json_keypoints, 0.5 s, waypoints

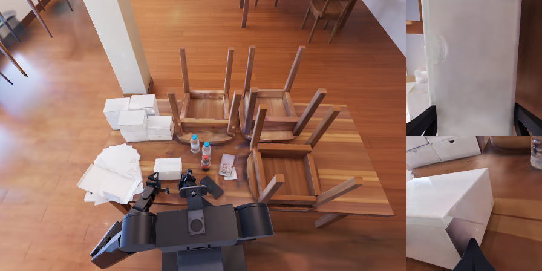R 412 86 59, 86 36 -37, 24 -91 -34, 0. L 411 232 67, 92 -28 -28, -29 2 -96, 70. Camera -180 -24 1324, 57 -3 -82, -8 -100 -2
{"right": {"points": [309.6, 42.3, 102.6, 410.1, 95.0, 62.2, 414.9, 76.8, 55.3]}, "left": {"points": [301.1, 265.1, 100.9, 398.2, 232.4, 23.8, 424.3, 230.8, 110.3]}}

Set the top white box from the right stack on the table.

{"right": {"points": [300.9, 41.8, 90.9, 401.3, 94.5, 50.3, 406.1, 76.4, 43.5]}, "left": {"points": [298.2, 267.4, 104.6, 391.1, 235.4, 13.4, 425.8, 233.2, 128.0]}}
